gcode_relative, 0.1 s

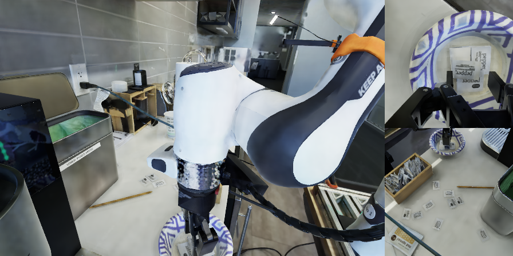R 440 216 34, -1 0 -100, -62 78 0, 50. Camera 377 469 400, 28 -87 -40, -94 -33 6

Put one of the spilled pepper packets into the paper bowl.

G91 G1 X-0.1 Y-0.3 Z0.1 A0.0 B0.0 C0.0 S50.4
